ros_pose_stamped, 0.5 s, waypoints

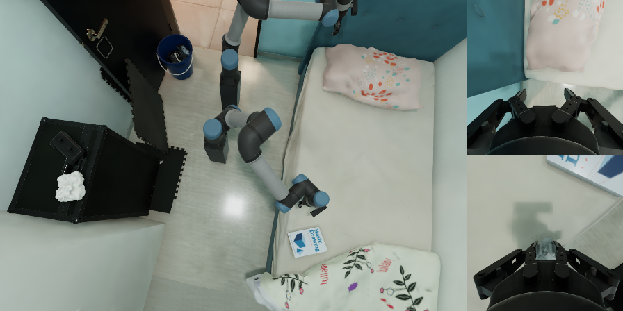R 639 -549 520, 0 -1 -100, -72 -70 0, 34. L 610 511 782, 17 4 -98, 9 -100 -3, 85. Camera 221 -673 1881, -5 23 -97, 98 21 0
right_pose: {position: {x: 0.6391, y: -0.5487, z: 0.5203}, orientation: {x: 0.922, y: -0.388, z: 0.003, w: 0.003}}
right_gripper: {position: 0.0340}
left_pose: {position: {x: 0.6098, y: 0.5108, z: 0.7823}, orientation: {x: -0.995, y: -0.044, z: -0.086, w: 0.018}}
left_gripper: {position: 0.0848}

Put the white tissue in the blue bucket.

right_pose: {position: {x: 0.6419, y: -0.3408, z: 0.5726}, orientation: {x: 0.966, y: -0.257, z: -0.006, w: 0.028}}
right_gripper: {position: 0.0003}
left_pose: {position: {x: 0.6100, y: 0.5109, z: 0.7823}, orientation: {x: -0.995, y: -0.044, z: -0.086, w: 0.018}}
left_gripper: {position: 0.0849}
